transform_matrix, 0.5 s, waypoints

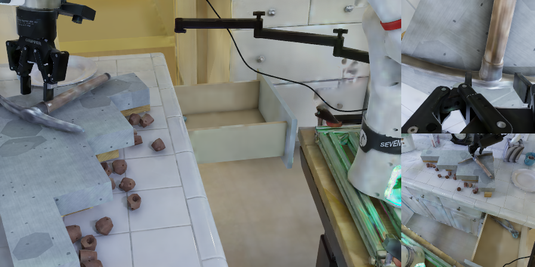R 717 -43 133, 12 17 -98, -84 54 -2, 57. Camera 449 866 569, -5 -86 -51, -100 6 0
matrix: -0.521 -0.845 0.125 0.717 -0.828 0.535 0.168 -0.043 -0.209 -0.016 -0.978 0.133; gripper: 0.057

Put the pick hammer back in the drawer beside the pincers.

matrix: -0.576 -0.812 0.097 0.710 -0.800 0.584 0.139 -0.044 -0.170 0.002 -0.986 0.100; gripper: 0.051
